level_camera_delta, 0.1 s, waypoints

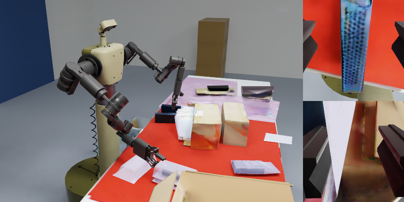R 55 805 1290, 69 10 -71, 9 -99 -5, 35. L 160 768 1986, -17 98 0, -3 0 -100, 58. Camera 896, 0 34 94, 100 0 0

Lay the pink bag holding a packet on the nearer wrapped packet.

R500503501504500505501 L500500500500500500502
